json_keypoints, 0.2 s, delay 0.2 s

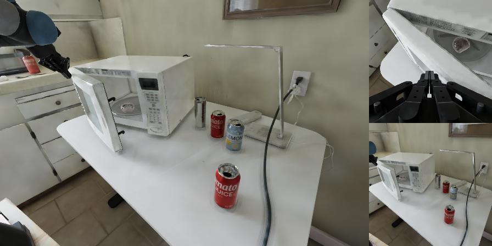R 397 419 306, 43 26 -86, 52 -85 0, 1. Camera 153 -425 455, 66 56 -50, 62 -78 -5
{"arm": {"points": [345.8, 388.2, 410.3, 391.9, 428.4, 306.5, 403.0, 410.3, 306.5]}}

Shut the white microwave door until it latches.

{"arm": {"points": [358.4, 353.8, 409.6, 403.6, 393.8, 305.5, 414.3, 376.9, 305.5]}}
